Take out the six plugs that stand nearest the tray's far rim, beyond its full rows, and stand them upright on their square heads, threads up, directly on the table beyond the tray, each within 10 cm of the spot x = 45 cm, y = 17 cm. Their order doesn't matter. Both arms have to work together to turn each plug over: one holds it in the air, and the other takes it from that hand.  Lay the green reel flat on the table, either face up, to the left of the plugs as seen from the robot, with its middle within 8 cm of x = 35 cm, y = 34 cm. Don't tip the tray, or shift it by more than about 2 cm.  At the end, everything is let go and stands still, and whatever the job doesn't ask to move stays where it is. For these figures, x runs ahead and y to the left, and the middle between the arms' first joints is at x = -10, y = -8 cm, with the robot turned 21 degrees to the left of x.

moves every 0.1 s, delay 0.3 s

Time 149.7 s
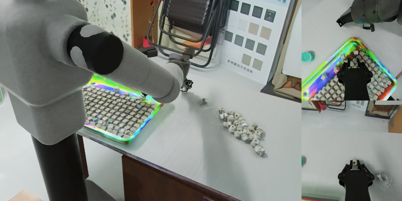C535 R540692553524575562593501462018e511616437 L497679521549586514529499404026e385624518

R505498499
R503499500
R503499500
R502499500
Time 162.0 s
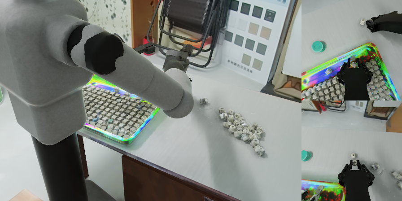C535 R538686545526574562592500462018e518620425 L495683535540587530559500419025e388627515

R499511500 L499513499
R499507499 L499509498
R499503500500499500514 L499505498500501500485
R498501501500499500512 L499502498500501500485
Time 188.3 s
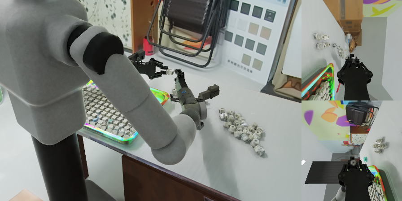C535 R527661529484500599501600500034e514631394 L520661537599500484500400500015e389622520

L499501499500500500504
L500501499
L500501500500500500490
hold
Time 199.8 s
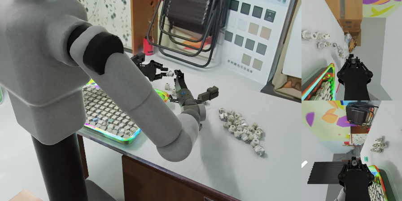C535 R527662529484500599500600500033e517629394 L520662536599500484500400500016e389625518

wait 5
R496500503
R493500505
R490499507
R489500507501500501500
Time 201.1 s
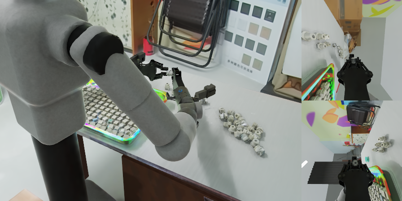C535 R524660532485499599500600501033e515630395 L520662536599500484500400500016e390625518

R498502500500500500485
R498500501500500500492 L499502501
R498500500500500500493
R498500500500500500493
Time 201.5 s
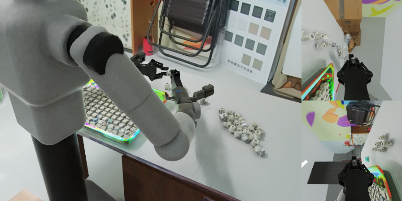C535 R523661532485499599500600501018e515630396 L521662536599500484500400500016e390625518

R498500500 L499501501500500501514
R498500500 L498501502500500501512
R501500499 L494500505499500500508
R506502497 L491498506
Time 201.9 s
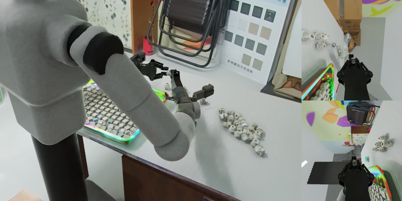C535 R523661532485499599500600501018e515631396 L520662536599500484500400500018e389625518

R505505503497500496490 L489498508
R503507509494499491490 L489497507
R499505512492498487490 L490495506
R498504512491498485490 L490494505
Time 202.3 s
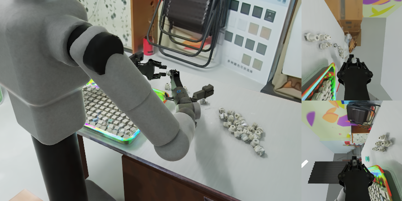C535 R524662533484501599502600499018e516630396 L517662539599501484501400500027e387624519

R497503511491497484490 L489492504
R498503511491497484490 L489491503
R498502512491498484490 L490491502
R497503512490498484490 L490491501
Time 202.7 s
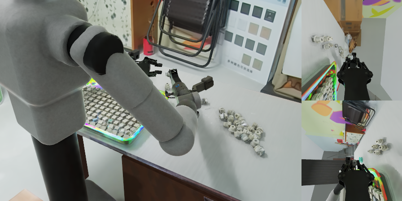C535 R522665537482517597523596487018e519628399 L513661542599501484501400500027e384623520

R496503512490497484490 L490490501
R496502513491497484490 L490490501
R496502512491497484490 L490489501
R495503512491497484490 L490489500
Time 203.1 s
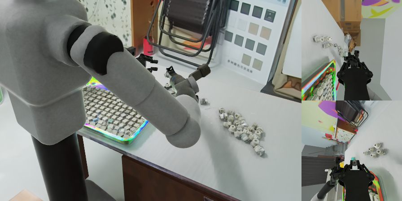C535 R521667542485535592546585475018e522625403 L508658544599501485501400500027e379621521

R496505511491497484490 L490489500
R496506511491497484490 L491489499
R497507510490497484490 L491489499e488500497
R498508509490497484490 L490489499e488500496
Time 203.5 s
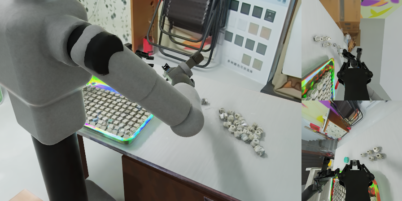C535 R519670546492550586566568467018e523621410 L504654545599501485501400500027e374619521

R499510508490497483490 L489490500
R499511507490497484490 L489491500
R500512505490497484490 L489496500
R502511503491498485490 L489500500
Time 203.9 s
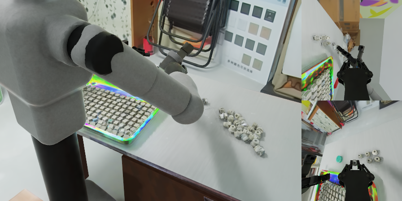C535 R518673550502563578581545462018e523618419 L500651546599501485501400500027e370618521

R501508502495499490490 L493501499
R502506501496499492490 L498503498
R504507499495500492490 L500504497
R502506500495499492490 L500506497
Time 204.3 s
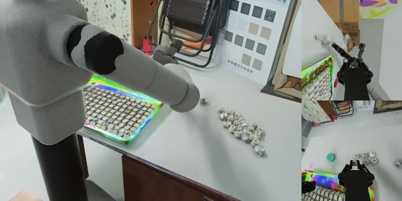C535 R517678552512570570589524461018e521616426 L496650547599501485501400500027e367617521

R502506500495499492490 L500506497e502507495
R503504500497500495490 L500504497e501506495
R502504500497500495490 L500503499
R504505499496499493490 L500504499
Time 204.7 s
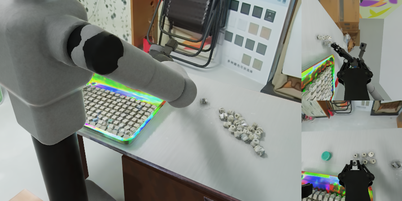C535 R517680551519573565592510462018e519615430 L495653546599501484501400500027e367618520

R502504500496499494490 L500503498
R503502500498500497490 L501501497
R503500500 L501500497
R503500500 L501500497
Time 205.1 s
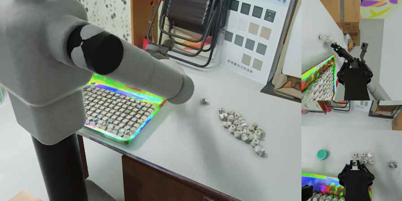C535 R517682551524575562593502463018e517614432 L495654547599501485501400500027e368619519

R503500500 L500500497
R503500500 L501499497
R502500500 L501500498
hold
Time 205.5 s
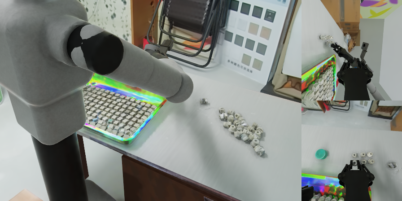C535 R517682551524575562593501463018e517614433 L495654547599501484501400500027e368619519

hold
hold
hold
R500511500
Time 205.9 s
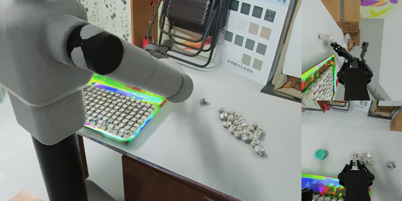C535 R518682551524575562593501463018e516614433 L496654546599500484500400500027e368619519

R500523500
R498525498
R499520498
R499512499
R498509499
R498504500500500500514
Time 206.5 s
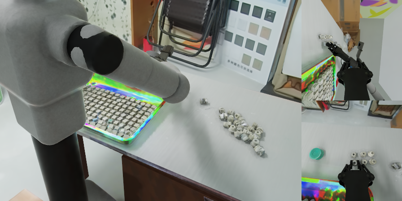C535 R518690552525574562593501462018e515616434 L496654546599500484500400500027e368619519

R498501499500500500513
R498492499500500500509
R498484499
R498474497
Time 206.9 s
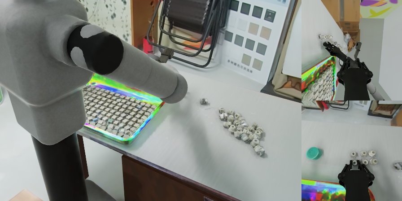C535 R518692551525574562593500462028e514616434 L496654546599500484500400500027e368619519

R496469494
R493469489
R491471485
R490474481
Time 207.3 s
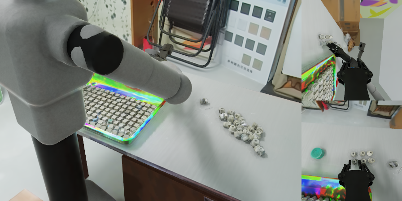C535 R518683549526575562592500462029e517615431 L496654546599500484500400500027e368619519

R488477479
R488480481
R489483483
R493490490
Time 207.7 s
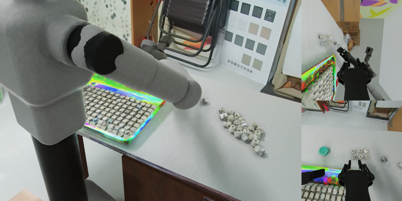C535 R515672542526574562592500462029e522615425 L496654546599500484500400500027e368619519

R497497497
hold
hold
hold
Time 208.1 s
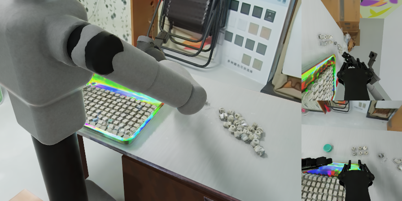C535 R512668538525574562593500462029e524615421 L496654546599500484500400500027e368619519

hold
hold
hold
hold
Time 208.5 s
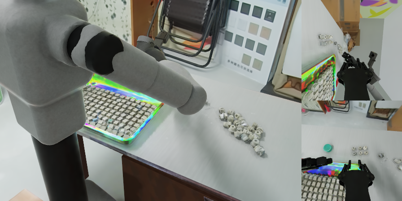C535 R512668537525574562593500462029e524615421 L496654546599500484500400500027e368619519

hold
hold
hold
hold
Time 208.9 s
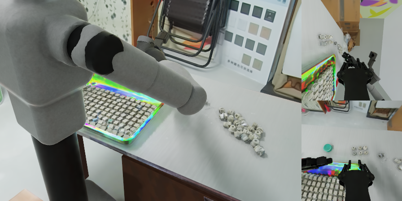C535 R512668537525574562593500462029e524615421 L496654546599500484500400500027e368619519

hold
hold
hold
hold
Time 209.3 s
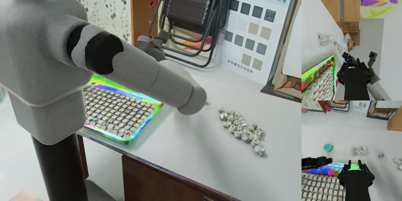C535 R512668537525574562593500462029e524615421 L496654546599500484500400500027e368619519

done
